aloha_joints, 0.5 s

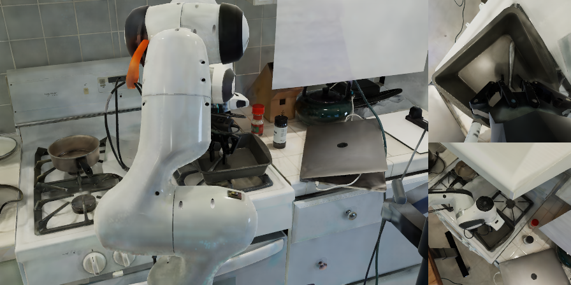R joints -1 29 -6 -107 2 135 17, 624 -78 42, -3 -1 -100, 41 91 -2, 35. Camera -571 -57 748, 88 -1 -48, -1 -100 0
[-0.014, 0.506, -0.113, -1.876, 0.040, 2.349, 0.298, 0.41]

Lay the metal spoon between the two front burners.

[-0.027, 0.501, -0.100, -1.901, 0.058, 2.398, 0.283, 0.00]
